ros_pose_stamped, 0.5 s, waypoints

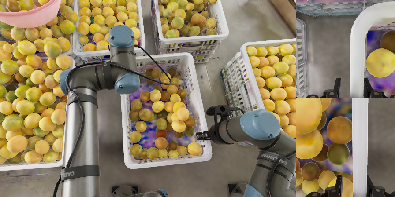R 300 -48 249, -1 16 -99, 8 -98 -16, 34. L 563 308 251, -1 15 -99, 9 -98 -15, 35. Camera 256 190 958, 29 -1 -96, -2 -100 1
right_pose: {position: {x: 0.2997, y: -0.0483, z: 0.2489}, orientation: {x: -0.996, y: -0.038, z: 0.004, w: 0.080}}
right_gripper: {position: 0.0343}
left_pose: {position: {x: 0.5625, y: 0.3082, z: 0.2511}, orientation: {x: -0.996, y: -0.043, z: 0.002, w: 0.077}}
left_gripper: {position: 0.0348}

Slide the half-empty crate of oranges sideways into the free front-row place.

right_pose: {position: {x: 0.2991, y: -0.0335, z: 0.2598}, orientation: {x: -0.996, y: -0.039, z: 0.004, w: 0.083}}
right_gripper: {position: 0.0344}
left_pose: {position: {x: 0.5631, y: 0.3245, z: 0.2628}, orientation: {x: -0.996, y: -0.044, z: 0.004, w: 0.080}}
left_gripper: {position: 0.0344}
